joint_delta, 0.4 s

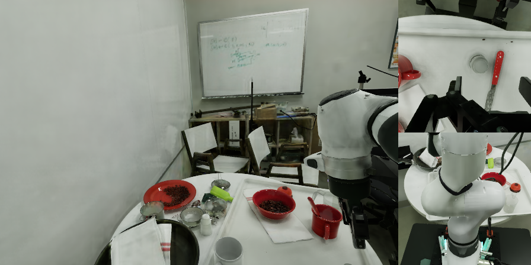R joints 7 -2 2 -155 1 142 -2, 348 52 178, -19 -3 -98, -18 98 0, 71. Camera 430 563 563, 54 -80 -27, -83 -55 -6

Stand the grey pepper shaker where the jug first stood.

R500506500507500498501499
